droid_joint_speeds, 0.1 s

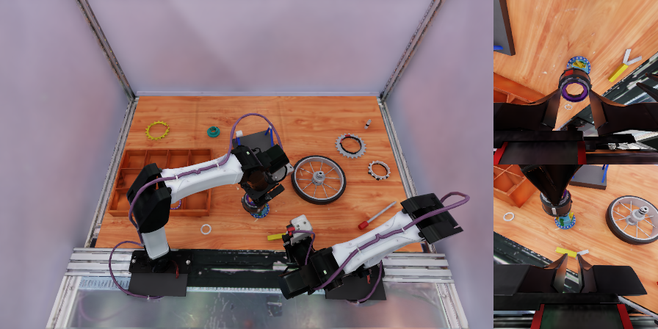R joints 111 68 29 -43 67 78, 72 -100 82, 83 38 -40, 44 -90 5, 22. L joints -59 103 83 -54 -4 -3, 192 0 106, 19 -20 -96, -81 -58 -4, 62. Camera -181 8 936, 51 3 -86, 2 -100 -2

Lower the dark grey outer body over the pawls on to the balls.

[0.11, 0.20, 0.04, 0.01, 0.14, 0.18, 0.76, -0.02, 0.04, -0.02, 0.06, -0.02, 0.04, 0.77]
